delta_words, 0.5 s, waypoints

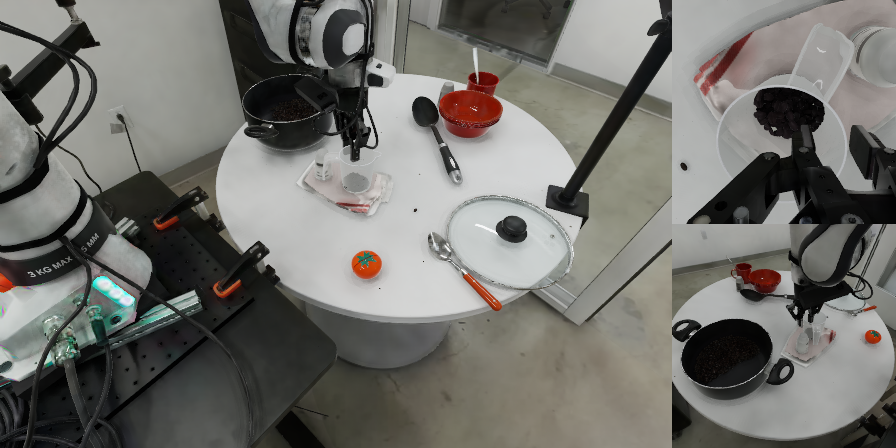R 15 523 669, 0 99 -13, -45 12 88, 32. Camera 604, -3 76 65, 100 4 0

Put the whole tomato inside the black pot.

R up 88 near 1 tipaway 0 open 52
